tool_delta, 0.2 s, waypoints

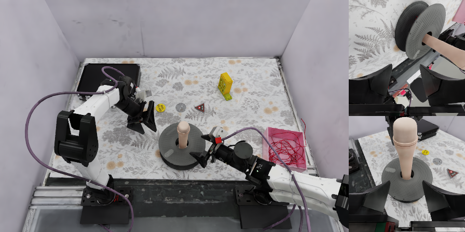R 78 800 348, -82 15 56, 56 0 83, 80. L -120 818 427, 60 79 -11, 78 -61 -16, 70. Camera 943, -1 86 51, 100 2 0

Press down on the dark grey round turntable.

done
